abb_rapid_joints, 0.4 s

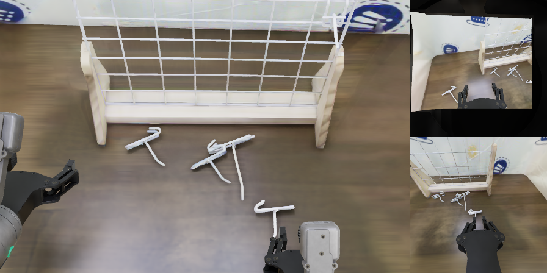R joints -28 3 -21 -112 5 24 -22, 392 -116 88, 87 3 -50, 3 -100 -1, 20. L joints 7 22 4 -124 -37 61 17, 457 222 181, 77 -13 -62, -14 -99 3, 72. Camera 123 3 1015, 41 0 -91, 1 -100 0
T_ROB_R: MoveAbsJ [-27.7,3.5,-21.1,-112.4,5.5,24.0,-22.0], vmax, fine, tool0;
T_ROB_R: g_MoveTo 19.8;
T_ROB_L: MoveAbsJ [6.6,21.8,3.7,-124.3,-36.8,61.3,16.7], vmax, fine, tool0;
T_ROB_L: g_MoveTo 72.4;

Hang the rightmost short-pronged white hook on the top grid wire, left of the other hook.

T_ROB_R: MoveAbsJ [-26.1,3.8,-23.7,-108.0,6.5,21.8,-25.1], vmax, fine, tool0;
T_ROB_R: g_MoveTo 18.6;
